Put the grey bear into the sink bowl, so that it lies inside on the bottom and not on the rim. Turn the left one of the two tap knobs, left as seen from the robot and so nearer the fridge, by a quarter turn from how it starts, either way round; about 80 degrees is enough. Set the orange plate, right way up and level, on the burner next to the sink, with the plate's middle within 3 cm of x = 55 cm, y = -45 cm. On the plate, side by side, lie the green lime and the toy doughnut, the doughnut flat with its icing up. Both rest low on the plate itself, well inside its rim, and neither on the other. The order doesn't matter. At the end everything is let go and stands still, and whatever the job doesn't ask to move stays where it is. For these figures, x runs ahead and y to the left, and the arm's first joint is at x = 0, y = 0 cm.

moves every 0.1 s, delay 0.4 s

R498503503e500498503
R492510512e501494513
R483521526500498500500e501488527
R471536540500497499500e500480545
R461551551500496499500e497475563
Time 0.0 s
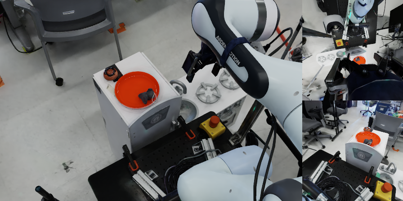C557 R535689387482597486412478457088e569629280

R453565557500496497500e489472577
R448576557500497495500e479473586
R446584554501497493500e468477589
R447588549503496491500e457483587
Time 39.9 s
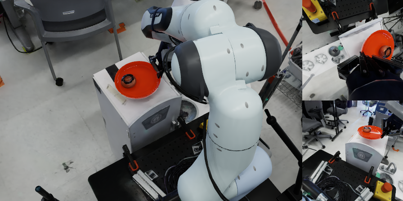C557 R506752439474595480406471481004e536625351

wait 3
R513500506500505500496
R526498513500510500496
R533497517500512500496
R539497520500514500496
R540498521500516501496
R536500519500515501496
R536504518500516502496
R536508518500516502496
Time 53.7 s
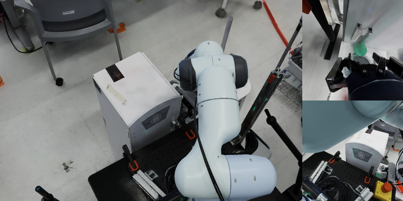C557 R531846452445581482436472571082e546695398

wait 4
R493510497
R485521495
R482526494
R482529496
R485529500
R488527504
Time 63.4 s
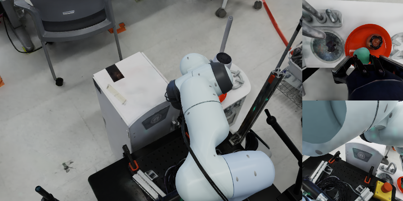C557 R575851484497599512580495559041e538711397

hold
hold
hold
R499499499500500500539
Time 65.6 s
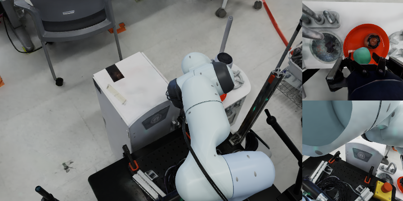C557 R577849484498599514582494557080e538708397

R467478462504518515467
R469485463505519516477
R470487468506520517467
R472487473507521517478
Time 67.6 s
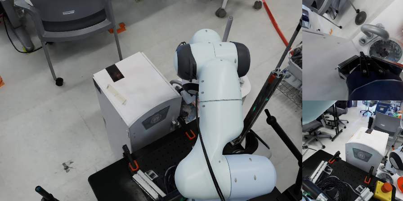C557 R523831466446579528583555503000e542678396

R495516515498503507500
R497515514498503506500
R498515513498503506500
R498514512498503506500
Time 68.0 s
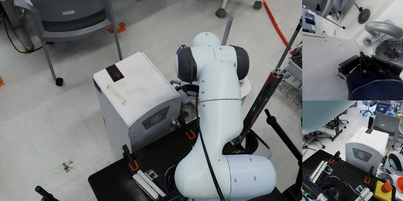C557 R517834467440575527578562500000e543683397

R499514512498503506500
R501513511498502506500
R504512511499502504500
R506512510499502503500
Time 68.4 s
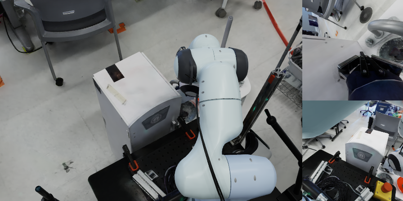C557 R513835469437573527575566497000e543685397

R507511509499502503500
R507510509499501503500
R508510509
R508509509
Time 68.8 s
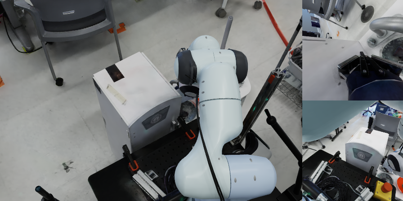C557 R511836469435571527573568496000e543687398

R506507507
R503504505
R500501503
R498499501
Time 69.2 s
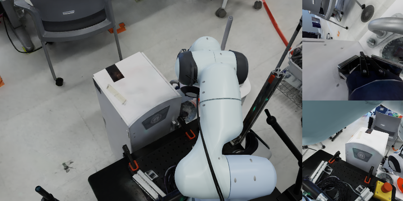C557 R512837470434570527572569495000e544689398

R499498500
R499498499
R499498498
R500499498
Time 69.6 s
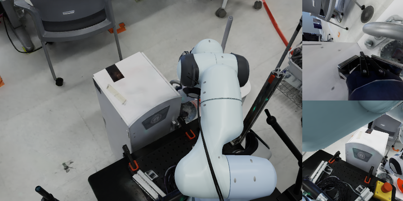C557 R514839472433569527571570494000e546692398

R501499498
R501498498
R501498499
R501498499
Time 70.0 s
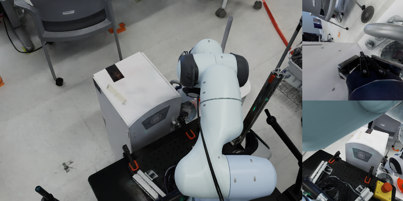C557 R513839472433569527571570495000e545692398

R501498499
R500498499
R500498499
R500497499
R504503503500508499500
R509509508500516499500
R514515512501523498500
R515519513502525498500
R515523514502526498500
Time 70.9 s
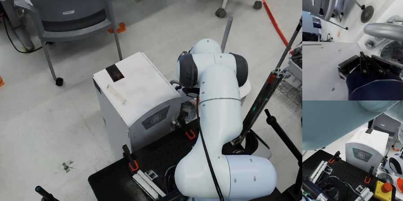C557 R513839472434570527571570495000e545692398

R516526514502526498500
R515527516502523498500
R513528518502520498500
R508527519502513498500
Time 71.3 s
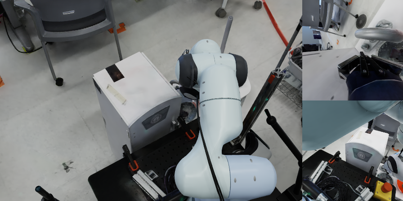C557 R517841475442571540569569479000e545693398

R503527519501508498500
R499526517501505498500
R496526516501504499500
R494523508499503501500
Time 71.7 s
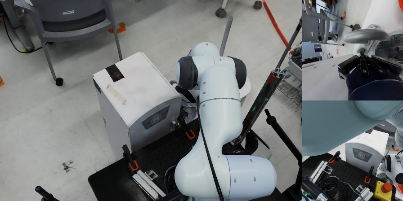C557 R520845478452571552564569465000e545696398

R492519500497502503500
R491516494496501504500
R491513491495500506500
R490511489495500507500
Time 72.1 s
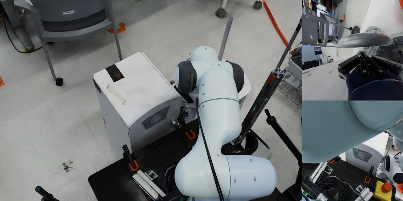C557 R520849482454570554563569464000e544701398

R490509488495500508500
R490508486496500508500
R490507487496500508500
R492506489497500507500
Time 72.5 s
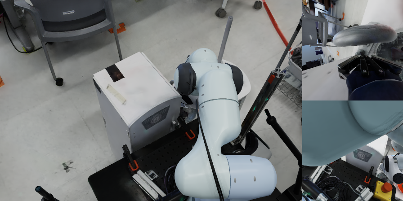C557 R518851480452571551560570461000e544704398

R492505492497500506500
R491504495498500506500
R492504496498500505500
R491504498498500506500
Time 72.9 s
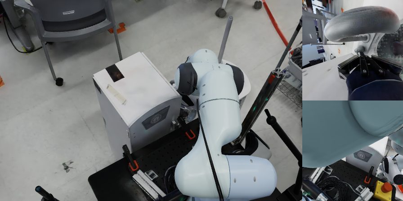C557 R515852477447570548557571458000e545704398

R491504500498500506500
R492505501499500505500
R495506501499501504500
R497506502
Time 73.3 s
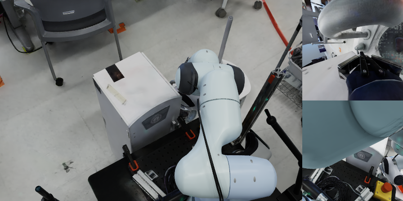C557 R513852475444569545554572457000e545704398

R498506502
R498506502
R499506502
R500506503
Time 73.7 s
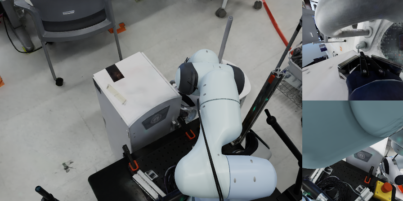C557 R511852475442568544552573456000e545704398

R501505503
R501504503
R500502502
hold
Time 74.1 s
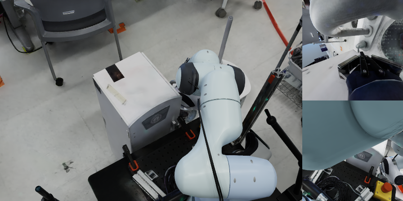C557 R511852474441568543551573455000e546704398

hold
hold
hold
hold
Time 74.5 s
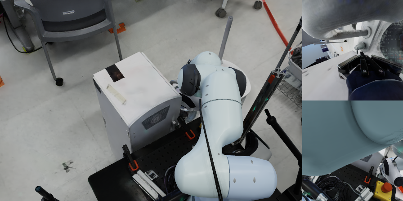C557 R511854475440567544550574455000e547706398

R503498496
R507496492
R509487492500493497500
R510478493499488496500
R512467493498482494500
R514459494497479493500
R521453489497482490514
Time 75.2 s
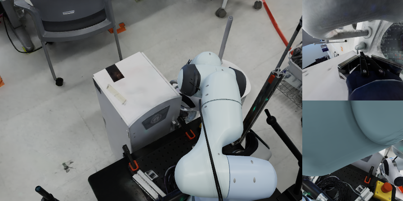C557 R511854475440567544550574456000e547706398

R526450483497485487514
R536446475499490483535
R545441468501493479526
R552438464503495476540
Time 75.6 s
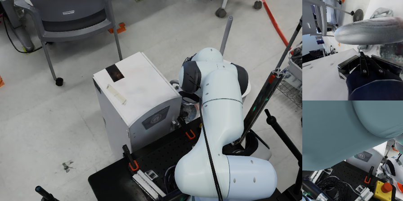C557 R514848476437570534562571467001e548701398

R539450467502497482540
R539449466503498482531
R544448465504498480540
R551443464505497477537
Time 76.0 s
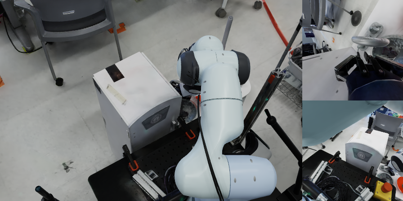C557 R525836474446579529576561477028e545687397

R538453470503498483527
R522464477502500490518
R510478482501501496508
R506488485500502498500
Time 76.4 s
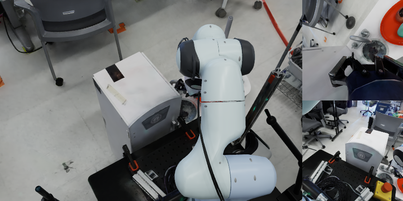C557 R537824468461587531588545483066e544671394

R506492488
R505493490
R504492493
R502492496
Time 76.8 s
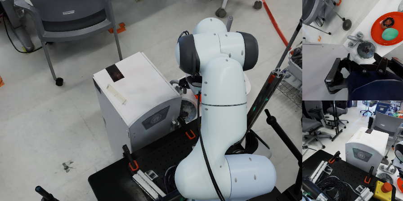C557 R543815464469589532592537487088e542662390

R500494499
R500497500
hold
R501502501
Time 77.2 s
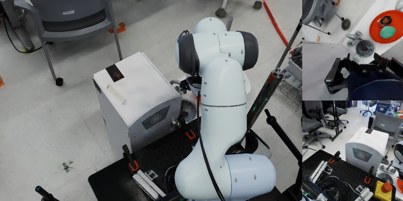C557 R544815462470590532592536485088e542660389

R501503501
R500503501
R500503501
R500503501
